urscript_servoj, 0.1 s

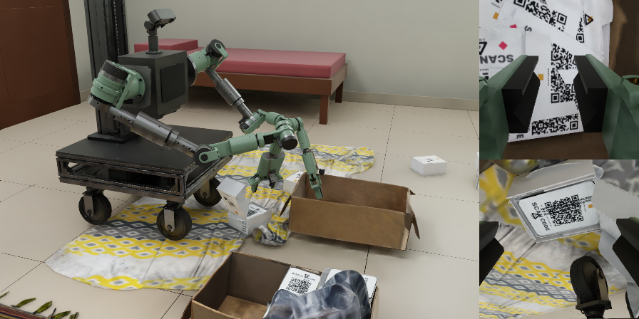R joints 155 -99 -98 -41 39 108 77, 428 0 221, -31 29 -90, -67 -75 -1, 73. L joints 47 86 -54 -68 -27 68 -52, 630 200 139, 38 -25 -89, 3 -96 28, 24. Camera 949 -1670 987, -33 88 -34, 94 35 0
servoj([2.7091, -1.7252, -1.7157, -0.7111, 0.6804, 1.8799, 1.3526]) # right
rq_move(8) # right
servoj([0.8139, 1.5032, -0.9504, -1.1830, -0.4794, 1.1921, -0.9121]) # left
rq_move(174) # left

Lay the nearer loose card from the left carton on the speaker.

rq_move(0) # right
servoj([0.7673, 1.5683, -0.8692, -1.0622, -0.3931, 1.2121, -0.9509]) # left
rq_move(108) # left
